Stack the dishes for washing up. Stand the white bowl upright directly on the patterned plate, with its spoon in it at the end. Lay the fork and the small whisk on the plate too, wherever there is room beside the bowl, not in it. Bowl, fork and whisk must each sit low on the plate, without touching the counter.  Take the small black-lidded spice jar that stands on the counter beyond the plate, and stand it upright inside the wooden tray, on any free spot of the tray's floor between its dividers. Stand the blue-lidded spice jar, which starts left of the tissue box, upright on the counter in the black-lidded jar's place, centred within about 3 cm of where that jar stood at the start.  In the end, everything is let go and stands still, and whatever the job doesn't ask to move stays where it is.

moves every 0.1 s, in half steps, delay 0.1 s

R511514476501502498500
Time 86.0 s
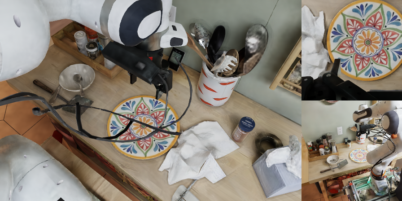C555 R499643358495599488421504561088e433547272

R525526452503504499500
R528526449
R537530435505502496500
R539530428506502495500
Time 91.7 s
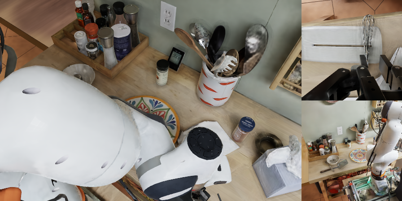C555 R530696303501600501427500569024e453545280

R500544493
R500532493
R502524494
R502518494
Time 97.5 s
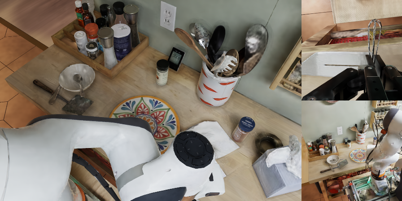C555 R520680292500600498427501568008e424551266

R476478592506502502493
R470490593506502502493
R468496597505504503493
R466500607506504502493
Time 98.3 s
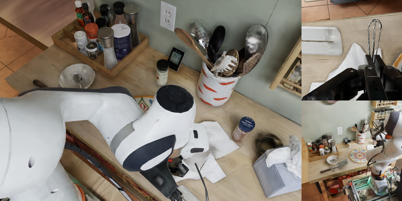C555 R514677315501600498427502568008e426551264

R478508594506504502493
R480514593
R483520597
R483524607
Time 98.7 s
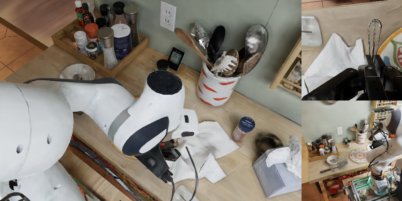C555 R510679328501600499427501569008e432549266

R487522590
R489538577
R493550563
R495556557
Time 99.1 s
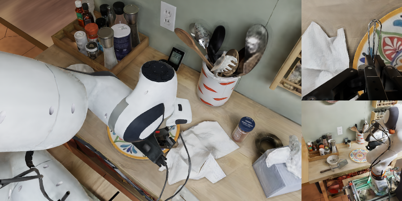C555 R507683336501600499427501568008e438547271

R495552550
R497548544
R500540536
R500534532
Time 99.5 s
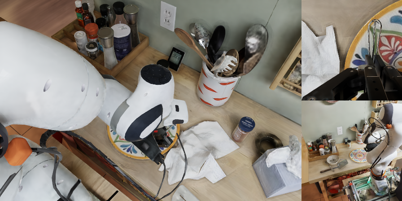C555 R506690340501600499427501568008e446545280

R501528530
R501520527
R501516527
R502516526
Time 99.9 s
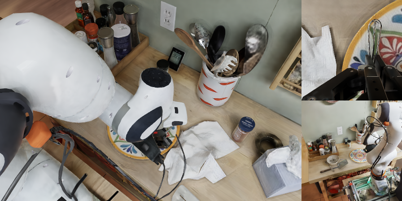C555 R506694341500600499427501568008e450545285

R500516524
R501516523
R501514523
R501510523
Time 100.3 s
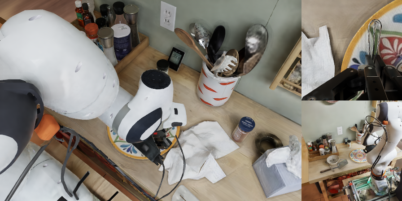C555 R506696341500600499427501569008e452545288

R503506521
R503502521
R503500521
R503500521504502501518
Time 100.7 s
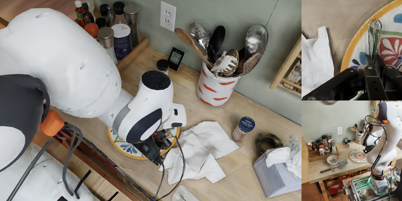C555 R506697342500600499427501569008e453545289

R500500517502502501518
R500502510502500501518
R502502504500500500509
hold
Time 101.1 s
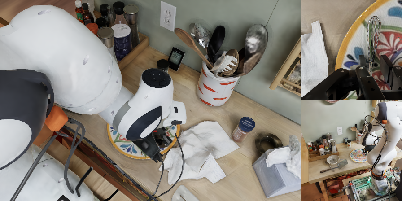C555 R506697344500600500428500570026e453545290

hold
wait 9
R500470500
R499440504
R500412532505498496540
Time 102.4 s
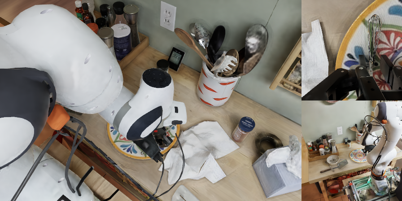C555 R507697345500600500428500570026e453545290

R501392559508498491540
R499406577513498487540
R495430586513500487539
R490454583511502488530
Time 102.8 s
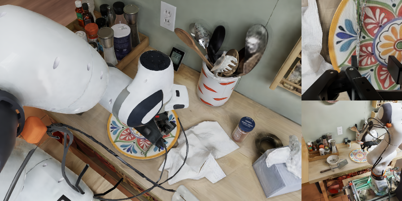C555 R509684354505600506426499567050e447545283

R491470588510502490521
R496474594512502489513
R501480595512502489500
R501484598512502489500
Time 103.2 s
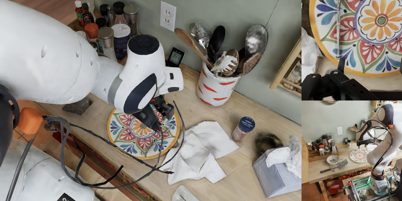C555 R508677368512598514425499566077e446545283

R502486600512504489500
R503488599512504489500
R504488602512502489500
R505488603511502488500
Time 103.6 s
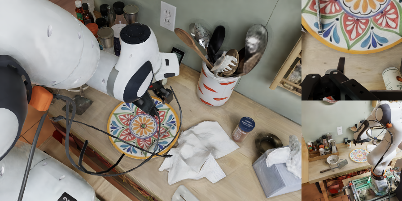C555 R508674382518596522424499565077e448544289

R506488598511502488500
R506488598511502488500
R510488592512502489500
R512490583511502491500
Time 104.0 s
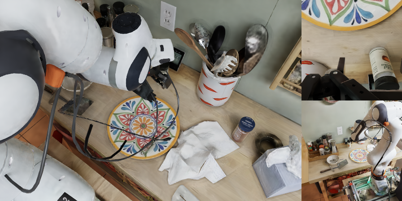C555 R508671394523593528423499564077e449545295

R511494570508502491500
R510496557507504493500
R508498549506504495500
R508498542505504496500
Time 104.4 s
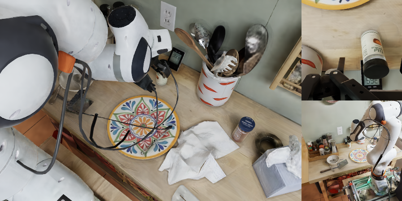C555 R509669404527591532423500563077e451545300

R506500533505504496500
R506500531504504498500
R504500527504504498500
R504500527504502498500
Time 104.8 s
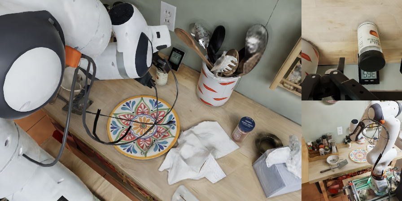C555 R510668408529590534423500563077e453546302

R504500527
R503502521
R503504517
R502504511
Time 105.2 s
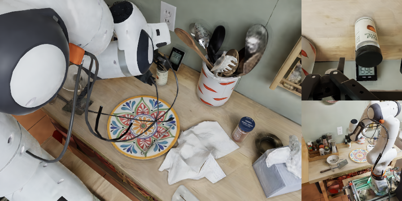C555 R510668411529589535422500563077e453546304

R503504507
R501504506
R501504506
R501504506
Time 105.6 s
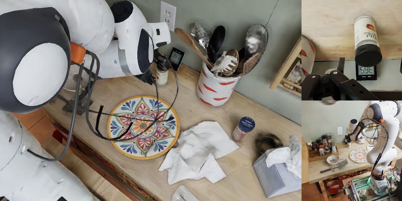C555 R510668411529589535423500563077e454546304

R502504504
hold
hold
hold
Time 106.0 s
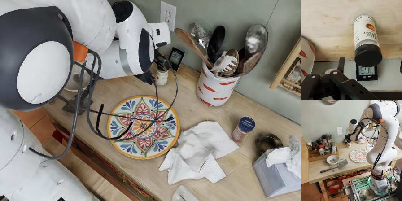C555 R510668412530589535423500564077e454547305

hold
hold
R507522512
R515544527
R525566538
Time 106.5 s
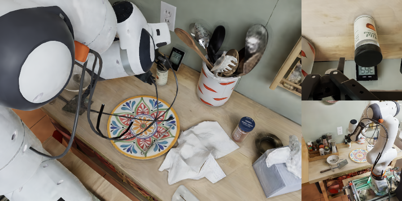C555 R510669412530589535423500564077e455547306

R532580546
R533574544
R532562539
R525544531
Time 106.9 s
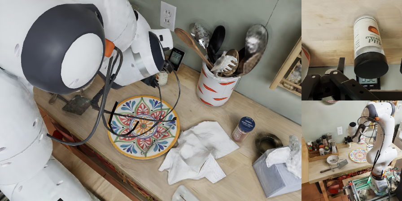C555 R514680417530589535423500564077e463551316

R516528526
R508516520
R504510515
R502504511
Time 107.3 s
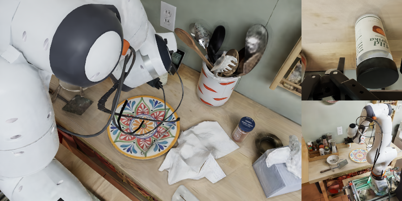C555 R516684420529589535423500564077e467554320

R502502508
R501500506
hold
R499498502501500498460
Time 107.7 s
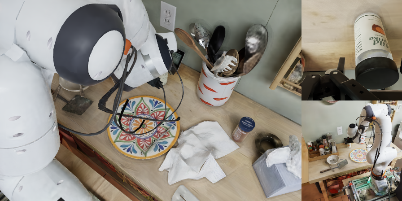C555 R517684420529589535423500564077e468554321

R499498502501500498460
R499498502501500498460
R499498502501500498460
R500498500501500498460
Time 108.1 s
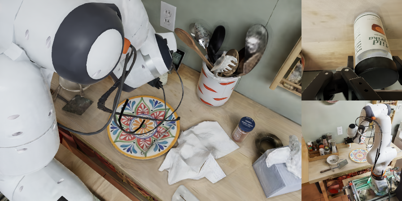C555 R517684421530588536423500564050e467554322

R500500500500500500460
R500500500500500500460
R500500500500500500460
hold
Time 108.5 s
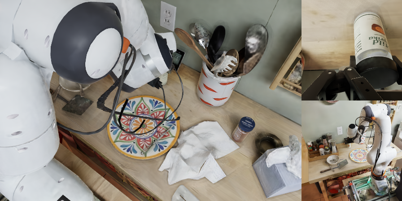C555 R517684421530588536423500564050e466554321

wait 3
R494474491
R488450485
R474434468
R462422445
R468438437
R477458441493500496490
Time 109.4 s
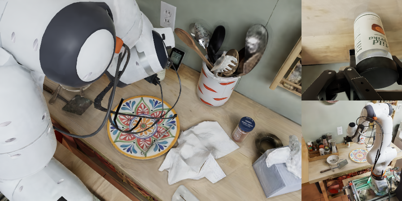C555 R514678421529588538424497564050e464552318

R489476452492500497490
R497488462492500497490
R501492470494500498490
R501492474494498498490
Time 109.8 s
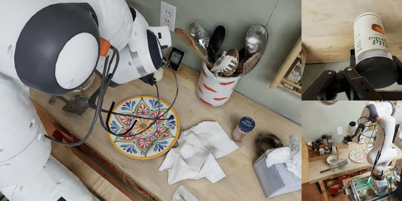C555 R511675418529588538424498565050e461549313

R500490478
R498490484
R498492492
R499496497
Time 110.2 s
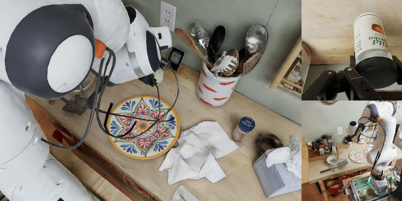C555 R512674415530588536423500564050e459549311

hold
hold
R502504504
R502504504
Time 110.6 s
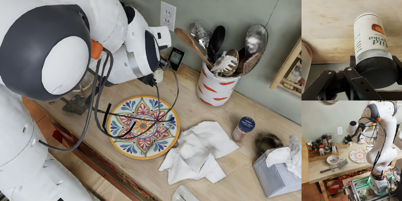C555 R511673414530588536423500564050e459548310

R502504504
R502504504
R502504504
R501504503
R499504504
R499504504
R501502506
R501500506
R501498506
R501498506
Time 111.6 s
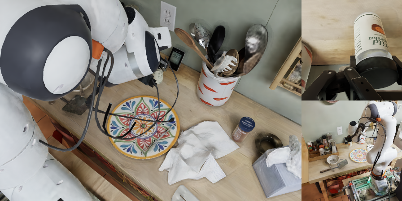C555 R511674414530589535423500564050e459548310

R501498506
R501500506
R501500503
hold
hold
